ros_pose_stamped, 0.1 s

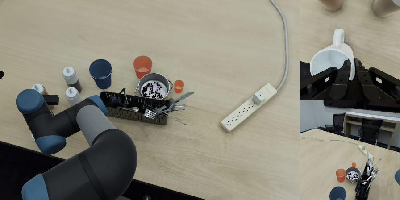R 222 549 75, 0 0 -100, 42 -91 0, 7. Camera -26 52 1360, 36 17 -92, 42 -91 0
pose: {position: {x: 0.2220, y: 0.5492, z: 0.0746}, orientation: {x: 0.976, y: 0.217, z: 0.000, w: 0.000}}
gripper: {position: 0.0071}

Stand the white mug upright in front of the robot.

pose: {position: {x: 0.2401, y: 0.5154, z: 0.0982}, orientation: {x: 0.990, y: 0.141, z: 0.000, w: 0.000}}
gripper: {position: 0.0000}
